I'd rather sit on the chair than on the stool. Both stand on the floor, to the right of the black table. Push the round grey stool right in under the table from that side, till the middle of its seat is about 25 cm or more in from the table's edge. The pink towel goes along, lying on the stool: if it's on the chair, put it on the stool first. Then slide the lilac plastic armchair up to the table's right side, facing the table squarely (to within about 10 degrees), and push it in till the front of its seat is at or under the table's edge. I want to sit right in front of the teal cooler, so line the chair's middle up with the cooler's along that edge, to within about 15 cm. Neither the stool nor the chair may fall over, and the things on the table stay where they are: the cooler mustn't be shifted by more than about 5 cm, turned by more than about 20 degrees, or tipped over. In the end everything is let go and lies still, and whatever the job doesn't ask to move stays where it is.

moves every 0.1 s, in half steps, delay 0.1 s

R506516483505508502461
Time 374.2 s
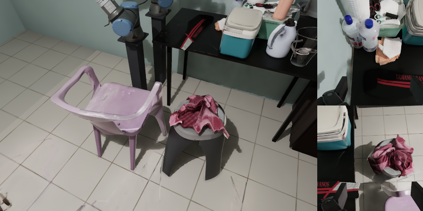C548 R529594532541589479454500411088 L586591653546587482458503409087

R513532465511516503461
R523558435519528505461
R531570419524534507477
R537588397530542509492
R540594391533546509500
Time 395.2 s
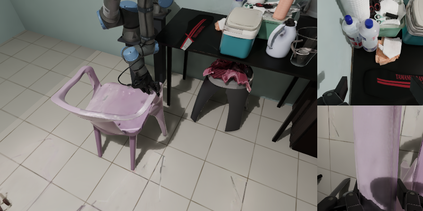C548 R489733477539591487414541530050 L586591653546587482458503409087

R499500498500500500460
hold
hold
hold
hold
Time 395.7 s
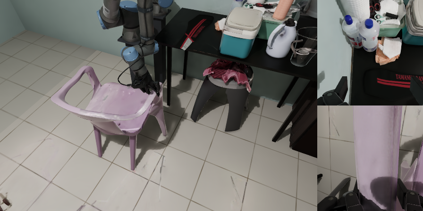C548 R489733476539591487414541530050 L586591653546587482458503409087

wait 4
R502494499500504500490
R502488499500506500490
R506486499500508500490
R510486497500506500490
R520490491
R529490486500504500490
R540492482
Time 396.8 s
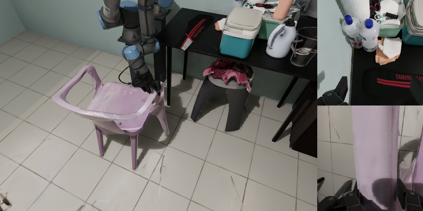C548 R491731475537592485415540534050 L586591653546587482458503409087

R544492480499504498490
R551494476
R554496474500504500490
R566500470500504500490
R571500467500506500490
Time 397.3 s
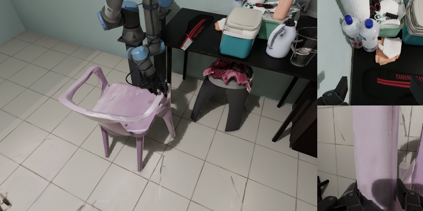C548 R503730470537592484416540537050 L586591653546587482458503409087

R578500464
R578498464500506500490
R578500464
R578500464500506500490
R578500464500506500490
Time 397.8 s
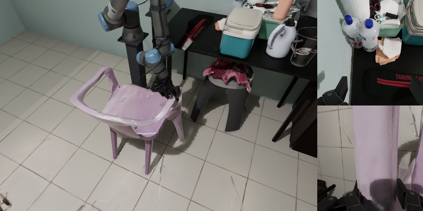C548 R520730461536591482418540540050 L586591653546587482458503409087

R580500463500506500490
R579500465
R578500464500504500490
R579498465
R580500463499506498490
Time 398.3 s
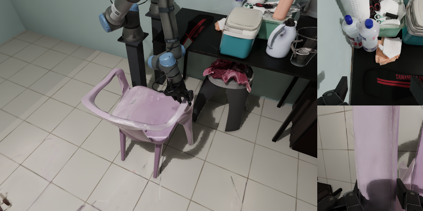C548 R536730453535592481419540543050 L586591653546587482458503409087

R580500463499504498490
R580500463500506500490
R581498464
R581498464500506500490
R578498464
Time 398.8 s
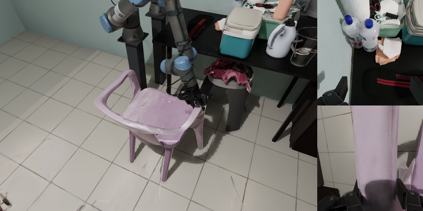C548 R555731444534592480421540546050 L586591653546587482458503409087

R580498463
R578498464500504500490
R581498464
R581498464502506499490
R581500464
